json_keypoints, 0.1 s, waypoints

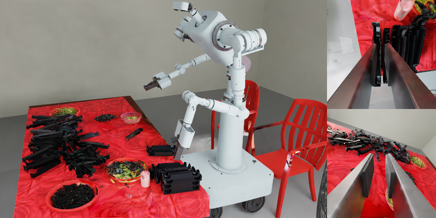R 283 -418 336, 94 0 -35, 10 -95 29, 18. L 383 409 204, 26 -4 -97, -14 -99 0, 12. Camera 927 1671 964, -33 -88 -34, -94 35 0
{"right": {"points": [170.6, -418.0, 377.8, 281.1, -400.5, 330.3, 285.0, -436.5, 341.2]}, "left": {"points": [352.3, 414.1, 320.1, 381.1, 393.5, 204.4, 385.4, 425.2, 204.2]}}

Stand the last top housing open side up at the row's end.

{"right": {"points": [170.7, -418.0, 378.1, 281.2, -400.7, 330.6, 285.0, -436.2, 341.3]}, "left": {"points": [350.9, 413.8, 310.3, 380.1, 394.2, 194.5, 384.2, 424.5, 194.5]}}
